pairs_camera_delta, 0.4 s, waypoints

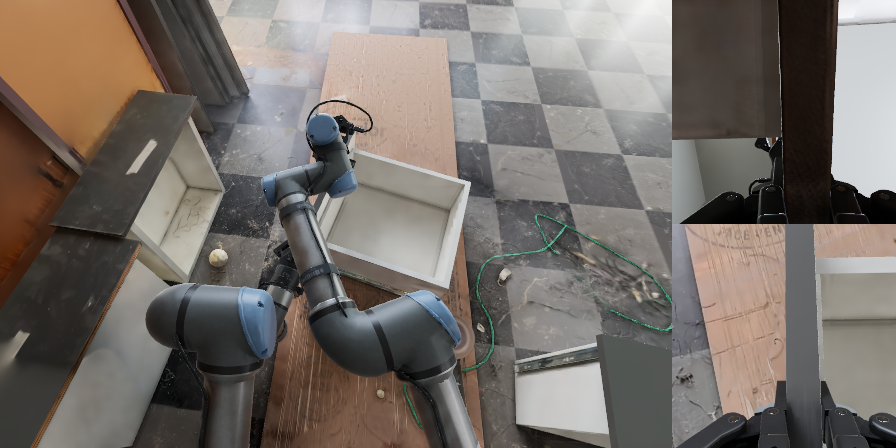R 3 -187 1089, 12 11 99, 94 32 -15, 21. L -87 32 983, 35 -85 39, -94 -32 15, 22. Camera 1091, 0 -50 -87

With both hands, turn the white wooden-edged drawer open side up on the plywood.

R: position x=+0 y=+0 z=+0 rotation rx=+0.0 ry=+0.5 rz=-0.3 grip=+38 | L: position x=-1 y=+1 z=+2 rotation rx=-0.4 ry=-0.1 rz=+0.0 grip=+38
